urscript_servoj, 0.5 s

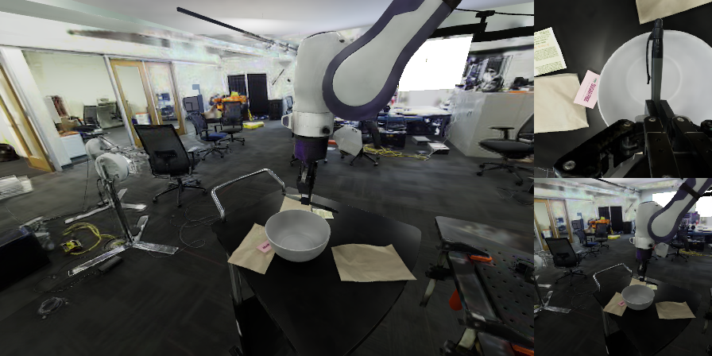R joints 3 13 -4 -131 1 147 -7, 543 -4 145, 4 0 -100, -8 100 -1, 8. Camera 417 450 420, 42 -81 -42, -90 -44 -5
servoj([0.0565, 0.2254, -0.0639, -2.2935, 0.0262, 2.5705, -0.1284])
rq_move(232)

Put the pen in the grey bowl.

servoj([0.0786, 0.3788, -0.0413, -2.2305, 0.0399, 2.6994, -0.0895])
rq_move(255)
